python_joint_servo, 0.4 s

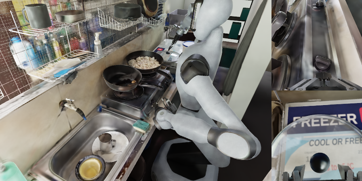R joints -99 -40 -15 61 125 -9 -55, 391 -754 330, 42 0 -91, -1 -100 0, 64. L joints 128 -49 -46 -137 36 -27 19, 212 91 249, 47 -77 -44, -65 3 -76, 0. Camera -82 953 998, 37 -73 -57, -89 -46 0
right.servo_j([-1.722, -0.698, -0.260, 1.056, 2.185, -0.154, -0.964])
right.gripper.move(0.064)
left.servo_j([2.228, -0.857, -0.805, -2.395, 0.626, -0.475, 0.338])
left.gripper.move(0.000)

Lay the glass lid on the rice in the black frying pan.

right.servo_j([-1.742, -0.686, -0.240, 1.059, 2.190, -0.147, -0.945])
right.gripper.move(0.065)
